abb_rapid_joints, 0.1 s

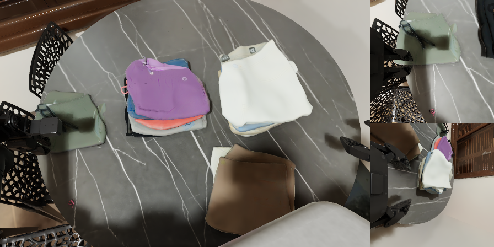R joints 3 -8 -46 -128 32 47 93, 380 -442 204, 74 32 -59, 39 -92 -1, 92. L joints -33 48 -19 -63 -41 -7 -81, 493 501 48, 9 0 -100, -100 1 -9, 11. Camera 164 62 844, 41 -5 -91, -12 -99 0
T_ROB_R: MoveAbsJ [3.2,-8.2,-45.8,-128.3,31.7,47.3,92.8], vmax, fine, tool0;
T_ROB_R: g_MoveTo 92.4;
T_ROB_L: MoveAbsJ [-32.8,47.7,-19.1,-62.8,-41.0,-6.7,-80.9], vmax, fine, tool0;
T_ROB_L: g_MoveTo 10.9;

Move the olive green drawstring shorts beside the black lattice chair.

T_ROB_L: MoveAbsJ [-32.7,47.8,-18.8,-63.8,-40.8,-5.8,-81.8], vmax, fine, tool0;
T_ROB_L: g_MoveTo 45.9;
